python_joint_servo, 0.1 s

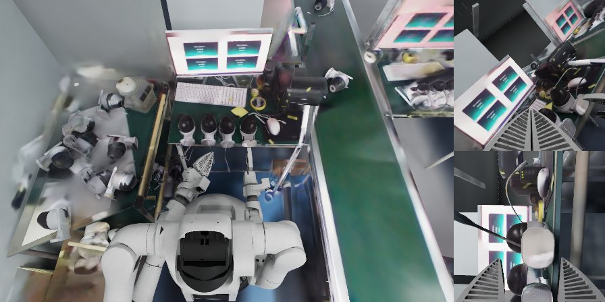R joints -96 8 4 -84 79 -4 35, 514 -188 31, 100 3 5, 5 -1 -100, 83. L joints 124 10 20 -154 54 9 -19, 394 6 262, 88 -44 -16, -43 -61 -67, 0. Camera -115 -39 1292, 45 -2 -89, -1 -100 2
right.servo_j([-1.668, 0.147, 0.065, -1.462, 1.386, -0.078, 0.618])
right.gripper.move(0.083)
left.servo_j([2.170, 0.174, 0.342, -2.696, 0.947, 0.149, -0.338])
left.gripper.move(0.000)

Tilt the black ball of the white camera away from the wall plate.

right.servo_j([-1.694, 0.117, 0.030, -1.482, 1.425, -0.052, 0.612])
right.gripper.move(0.084)
